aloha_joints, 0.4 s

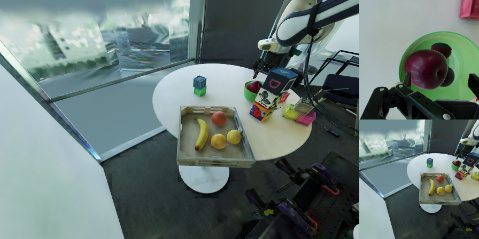R joints -50 37 28 -96 -18 129 -98, 614 -301 110, 2 -1 -100, -100 9 -2, 88. Camera 315 438 493, 58 -39 -72, -55 -83 0
[-0.865, 0.641, 0.481, -1.669, -0.319, 2.245, -1.715, 1.00]

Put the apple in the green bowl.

[-0.899, 0.511, 0.535, -1.608, -0.247, 2.042, -1.743, 1.00]
